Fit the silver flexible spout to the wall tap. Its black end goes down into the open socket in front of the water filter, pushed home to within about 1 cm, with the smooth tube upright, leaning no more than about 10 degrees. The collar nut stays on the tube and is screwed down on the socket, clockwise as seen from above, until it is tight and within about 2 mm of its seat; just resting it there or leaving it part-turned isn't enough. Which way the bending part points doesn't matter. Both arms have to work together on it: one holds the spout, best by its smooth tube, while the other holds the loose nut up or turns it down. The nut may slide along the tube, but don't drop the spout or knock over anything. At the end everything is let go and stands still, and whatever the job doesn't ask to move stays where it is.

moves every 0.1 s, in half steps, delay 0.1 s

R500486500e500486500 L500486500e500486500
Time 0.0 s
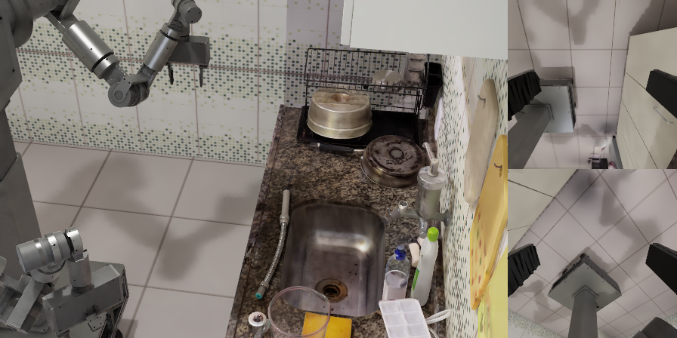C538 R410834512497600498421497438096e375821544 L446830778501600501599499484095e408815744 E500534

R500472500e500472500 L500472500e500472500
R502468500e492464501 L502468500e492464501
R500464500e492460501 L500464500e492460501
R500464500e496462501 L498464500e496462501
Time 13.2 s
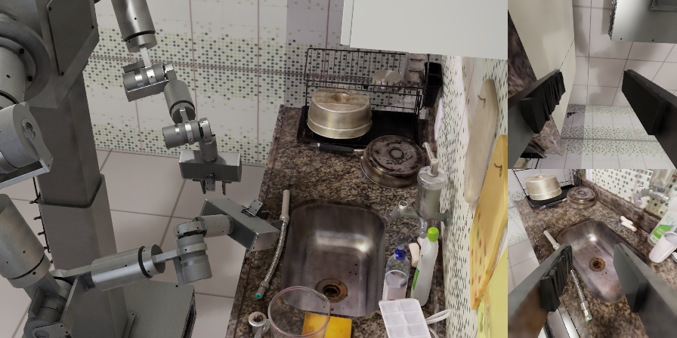C538 R515795570560550562572500431037e399794512 L475844652503595531400500510051e439775702 E500534

B521494500
B521494500
B521494500
B521493500
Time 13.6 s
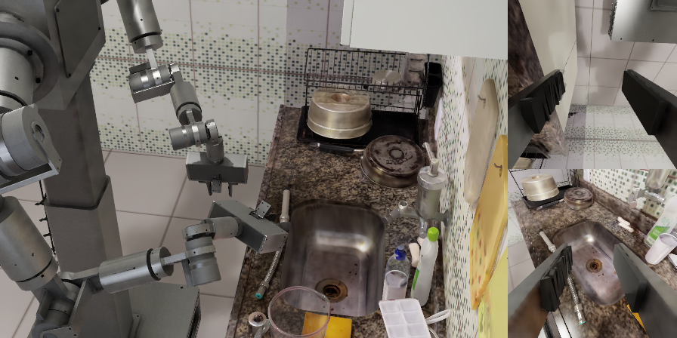C538 R520795568560550562572500431037e403794510 L479844651503595531400500510051e444775700 E500534

B521493500
B521493500
B521493500
B521493500
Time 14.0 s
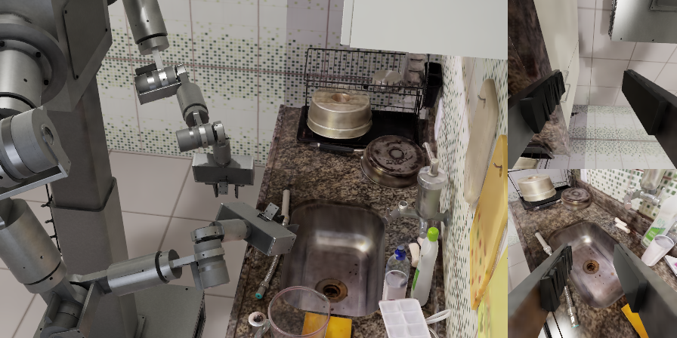C538 R525795566560550562572500431037e408794508 L484844649503595531400500510051e448775698 E500534

B521493500
B521493500
B521494500
B521494500
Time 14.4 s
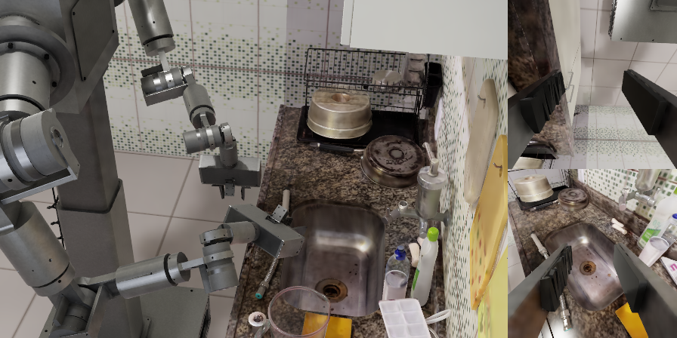C538 R529795564560550562572500431037e412794507 L488844647503595531400500510051e453775697 E500534

B521494500
B521493500
B521493500
B521493500
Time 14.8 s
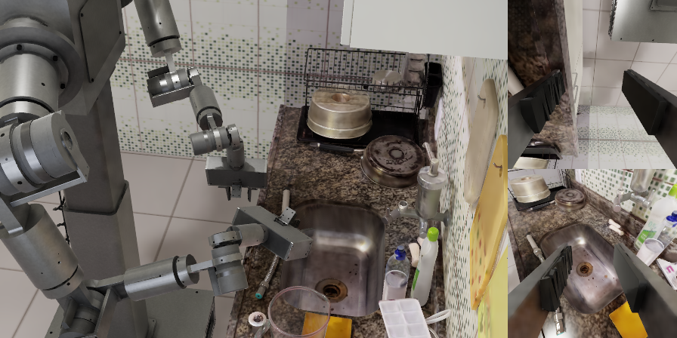C538 R534795562560550562572500431037e417794505 L493844645503595531400500510051e457775695 E500534

B521493500
B521493500
B521494500
B521494500
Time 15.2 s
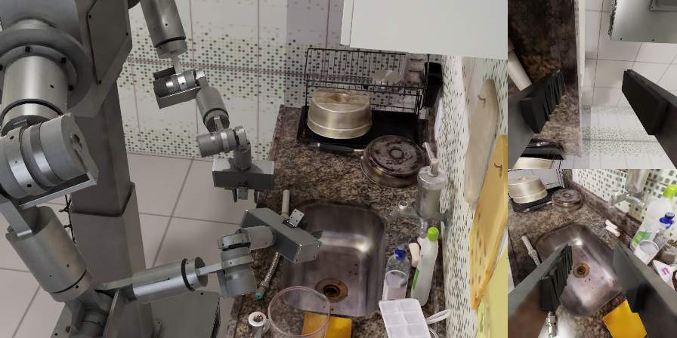C538 R538795560560550562572500431037e421794503 L498844643503595531400500510051e462775693 E500534

B521494500
B521493500
B521493500
B521493500
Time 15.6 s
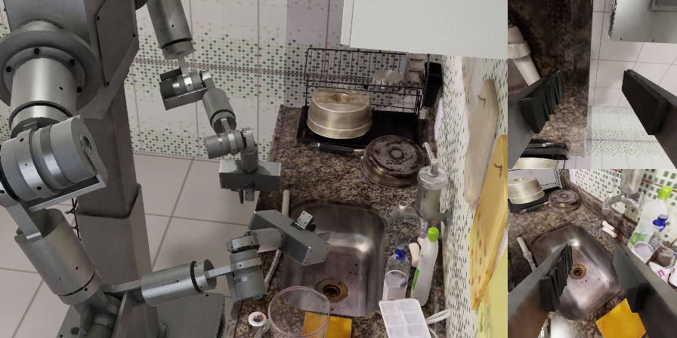C538 R542795559560550562572500431037e425794502 L502844642503595531400500510051e466775691 E500534

B521493500
B521493500
B521493500
B521494500
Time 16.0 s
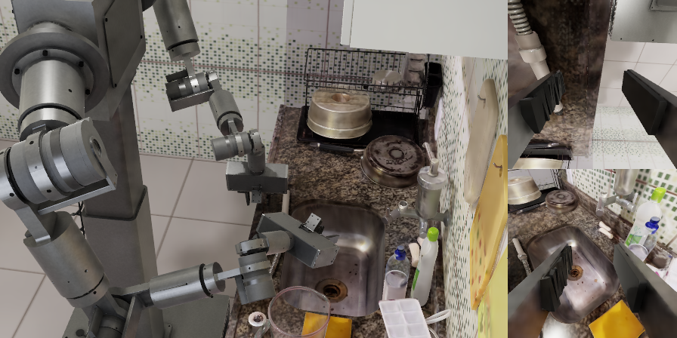C538 R547795557560550562572500431037e431794499 L507844640503595531400500510051e471775689 E500534

B521494500
B521494500
B521493500
B520493500
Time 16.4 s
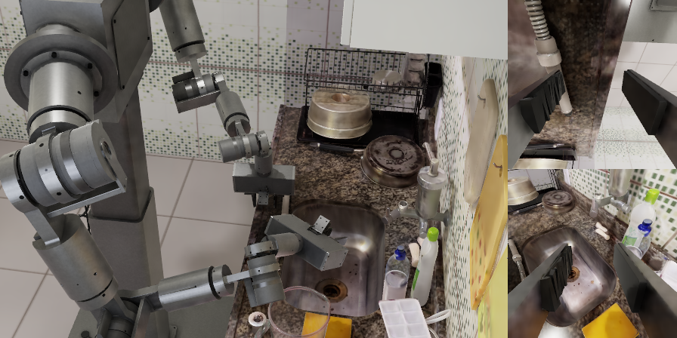C538 R551795555560550562572500431037e435794498 L511844638503595531400500510051e475775688 E500534

B520493500
B521493500
B521493500
B521494500
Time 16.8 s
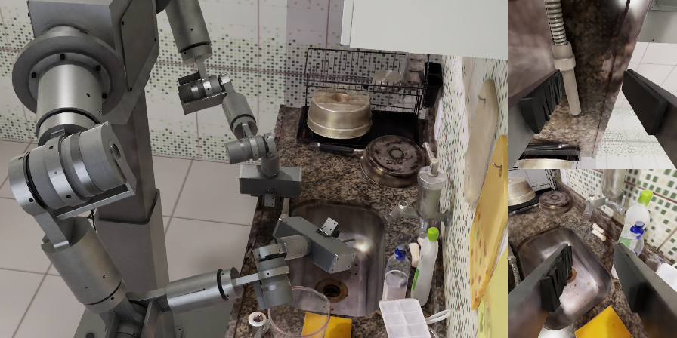C538 R556795553560550562572500431037e440794496 L516844636503595531400500510051e480775686 E500534

B521494500
B521494500
B516495500
B511495500
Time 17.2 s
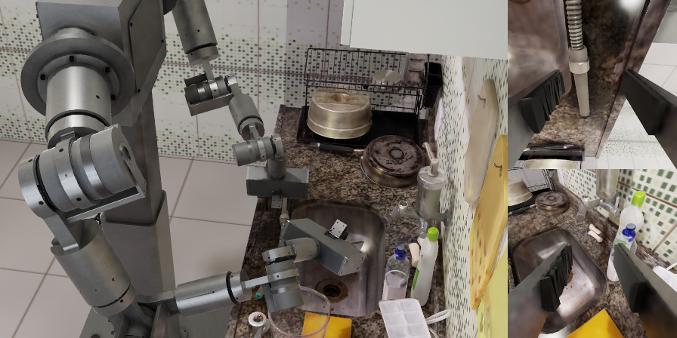C538 R561795552560550562572500431037e444794494 L520844635503595531400500510051e485775684 E500534

B507496500
hold
hold
hold
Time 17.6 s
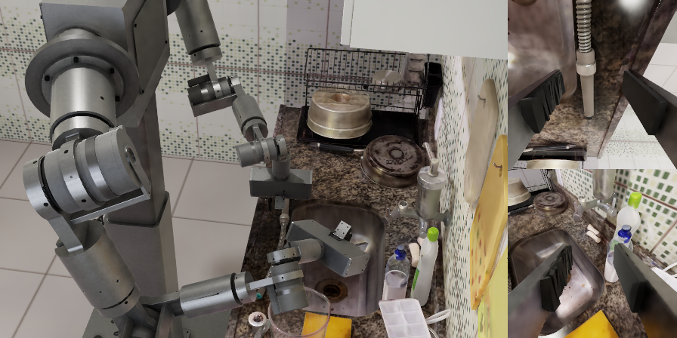C538 R563795551560550562572500431037e446794493 L522844634503595531400500510051e487775683 E500534

hold
L502508500
L506518497
L509534495
L511548494500498502500e524488495
L508544497e524488497
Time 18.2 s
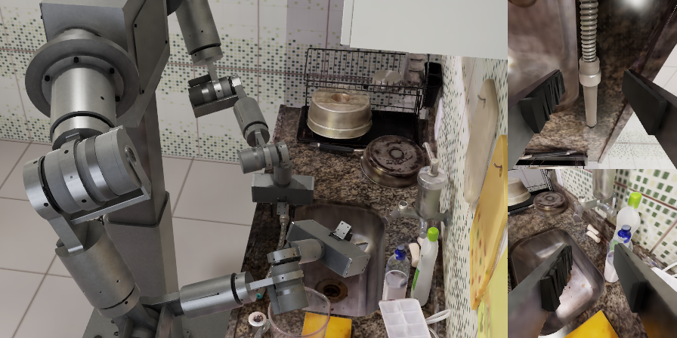C538 R563795551560550562572500431037e446794493 L523850633502595530400499509051e488775682 E500534

L508536501
L502528500
L500520500
L500510500
